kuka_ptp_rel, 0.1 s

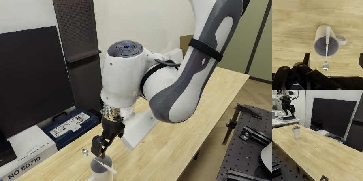R joints 29 21 1 -137 -28 166 56, 464 274 259, 20 0 -98, 0 100 0, 84. Camera 174 546 707, 50 -69 -52, -81 -58 0

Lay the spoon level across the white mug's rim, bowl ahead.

PTP_REL {A1 0.03, A2 0.05, A3 -0.04, A4 -0.03, A5 -0.05, A6 0.06, A7 0.06}
